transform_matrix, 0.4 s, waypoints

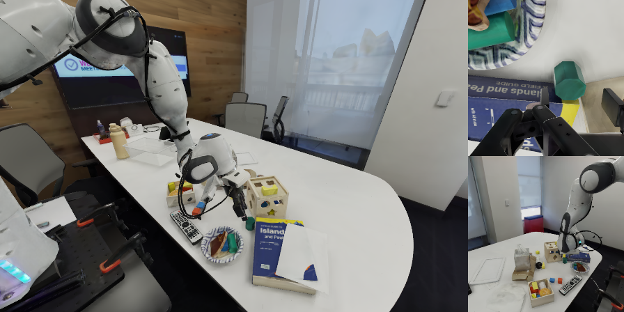R 561 -214 78, 20 -27 -94, 80 60 -1, 58. Camera 114 -529 591, 70 57 -43, 63 -77 -1
matrix: -0.565 0.801 0.196 0.561 0.753 0.598 -0.275 -0.214 -0.337 -0.008 -0.941 0.078; gripper: 0.058

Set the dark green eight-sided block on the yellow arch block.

matrix: -0.561 0.805 0.194 0.575 0.755 0.593 -0.279 -0.222 -0.340 -0.010 -0.941 0.060; gripper: 0.059
